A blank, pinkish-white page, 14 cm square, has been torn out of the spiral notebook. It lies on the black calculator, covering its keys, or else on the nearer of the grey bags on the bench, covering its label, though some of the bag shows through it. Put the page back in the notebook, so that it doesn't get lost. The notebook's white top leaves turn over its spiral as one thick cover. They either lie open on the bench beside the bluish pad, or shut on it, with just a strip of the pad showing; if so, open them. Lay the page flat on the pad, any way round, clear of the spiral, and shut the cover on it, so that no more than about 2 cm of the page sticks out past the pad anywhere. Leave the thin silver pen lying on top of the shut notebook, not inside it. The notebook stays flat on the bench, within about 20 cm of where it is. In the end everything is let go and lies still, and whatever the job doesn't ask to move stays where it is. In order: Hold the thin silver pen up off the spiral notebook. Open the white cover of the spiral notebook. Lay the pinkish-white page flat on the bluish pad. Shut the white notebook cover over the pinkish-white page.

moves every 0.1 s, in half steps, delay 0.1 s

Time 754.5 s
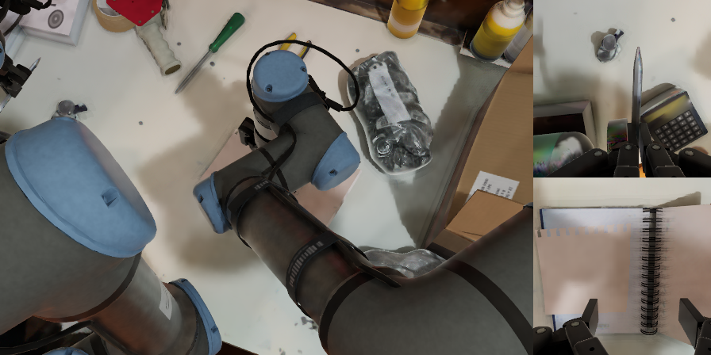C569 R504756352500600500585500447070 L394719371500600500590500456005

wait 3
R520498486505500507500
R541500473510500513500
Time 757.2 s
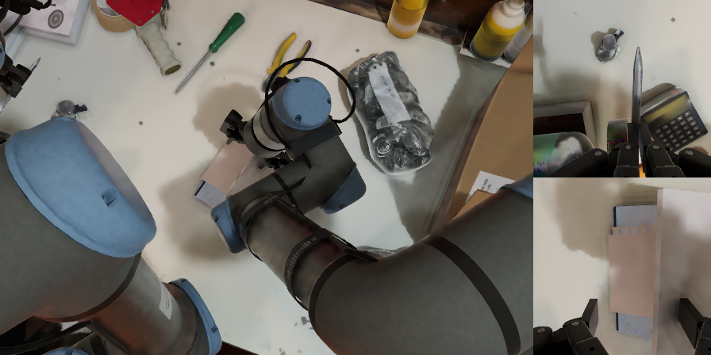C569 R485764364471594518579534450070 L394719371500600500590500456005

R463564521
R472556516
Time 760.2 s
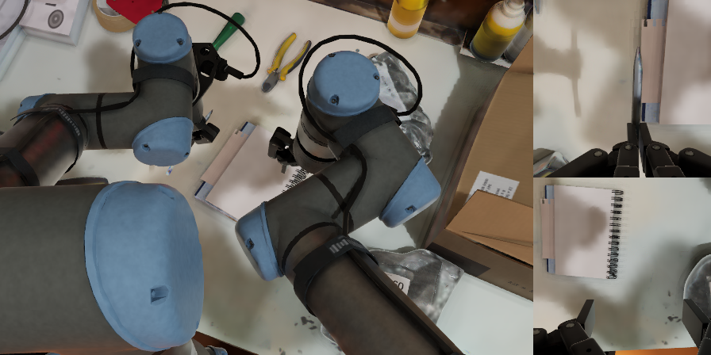C569 R522718327495600502590506457078 L474751360500600500586500449005

R591432415499492496500 L631556483
R591432415499492496505 L606558486
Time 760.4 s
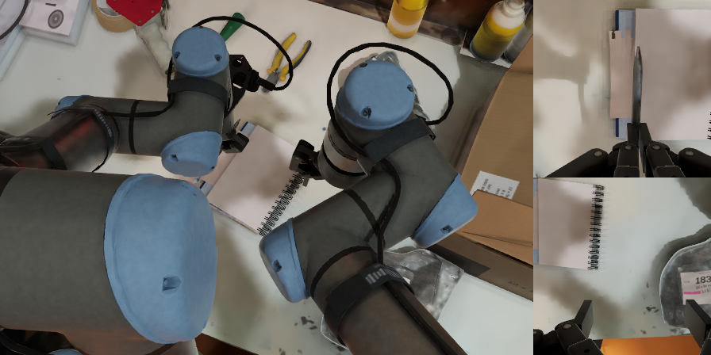C569 R528714321496600502591504459080 L483755359500600500585500448005

R593432414499492496500 L584560490500502500496
R590434417498492494506 L547564494
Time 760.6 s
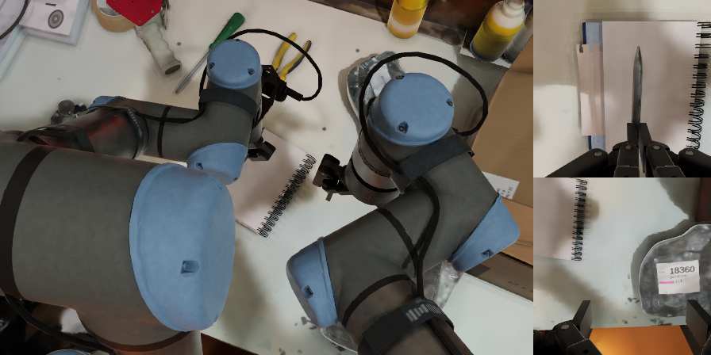C569 R536707313497600501592503461083 L491761358500600500585500447005

R586438419499492496500 L529566497
R570450433499494496500 L508562499
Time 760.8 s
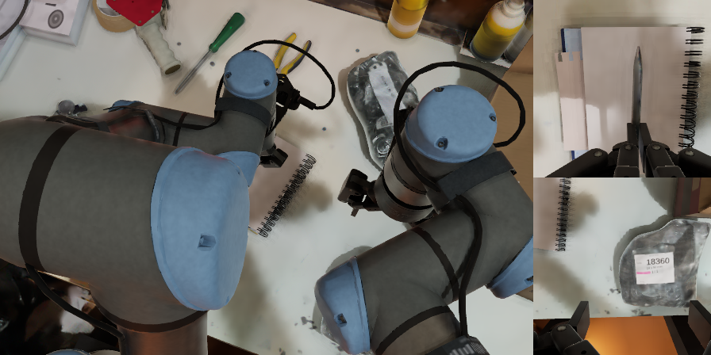C569 R544701305499600500593501463086 L494767358500600500585500447005

R556460446499494498500 L506556498
R529478471 L501542497
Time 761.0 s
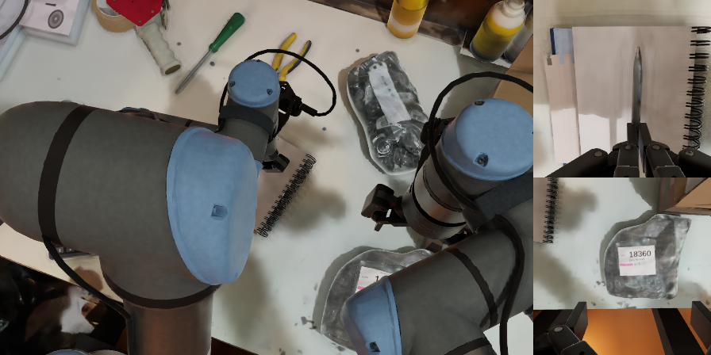C569 R550697299500600500594500465087 L495773357500600500585500447005

R513490489 L499530498
L499522498
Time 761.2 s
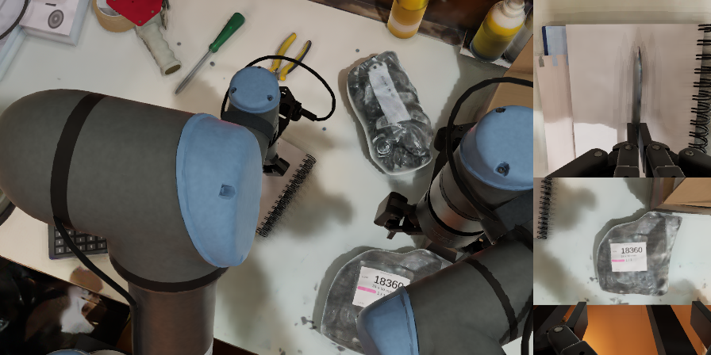C569 R551696299500600500594500466087 L495775357500600500585500447005

L500522500
L500516500
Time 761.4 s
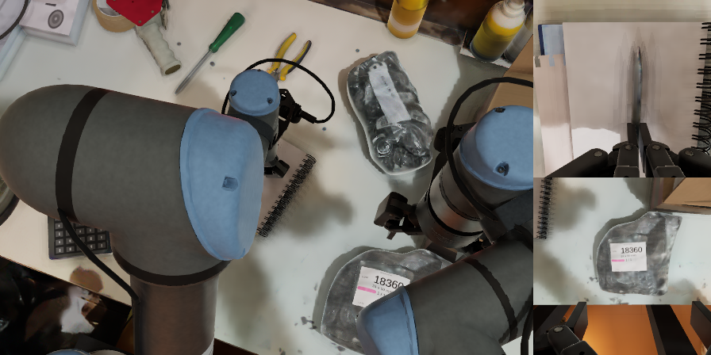C569 R551696299500600500594500466087 L495777357500600500585500447005

L500508500
L500500500500500500527
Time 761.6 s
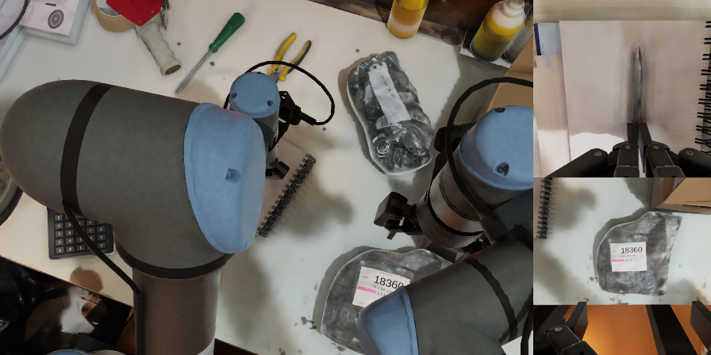C569 R551696299500600500594500466087 L495777357500600500585500447005

L500498500500500500527
L500496500500500500526
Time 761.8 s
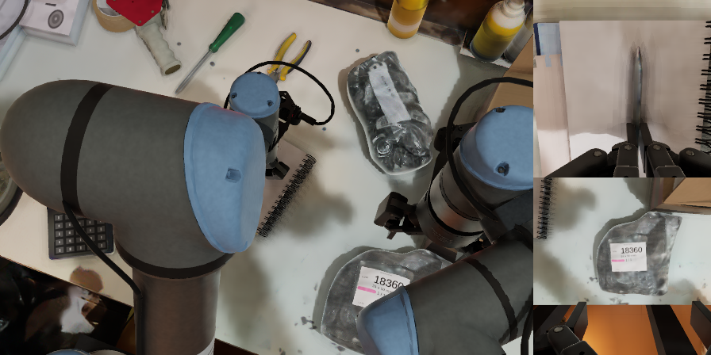C569 R551696299500600500594500466087 L495777357500600500585500447019

L500494500500500500513
L500476500
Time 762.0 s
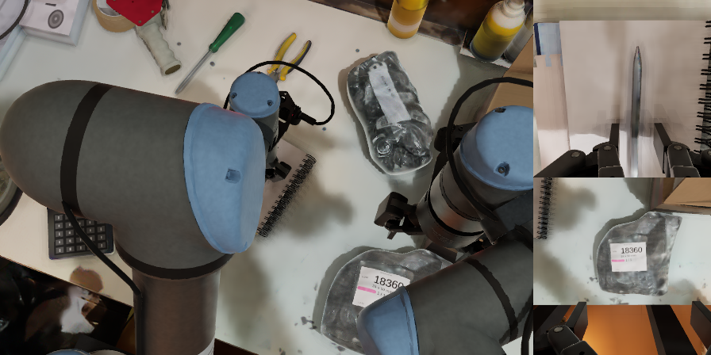C569 R551696299500600500594500466087 L495777357500600500585500447032

L500458500
L501432502500500500512
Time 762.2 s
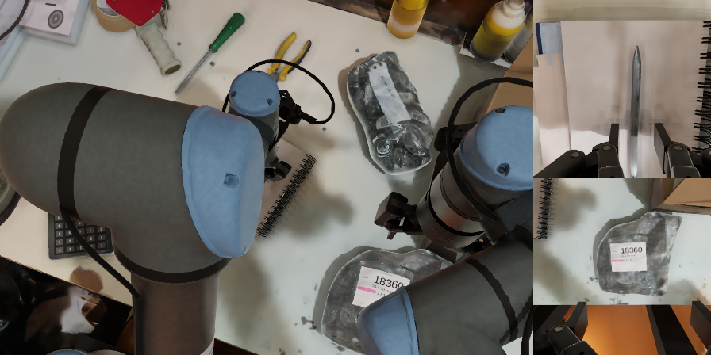C569 R551696299500600500594500466087 L494772357500600500585500447032

L501420502500500500512
L501406502500500500527
